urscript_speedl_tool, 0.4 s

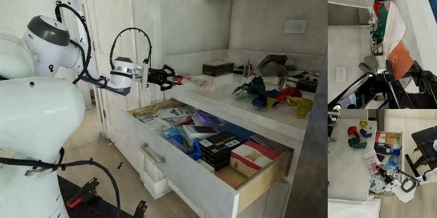R 74 243 979, 98 15 -14, -15 99 2, 33. Camera 316, -1 38 93, 100 3 0

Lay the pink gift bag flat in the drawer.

speedl(in_tool([0.000, -0.001, -0.001, 0.00, 0.00, 0.00]), a=5)
rq_move(255)
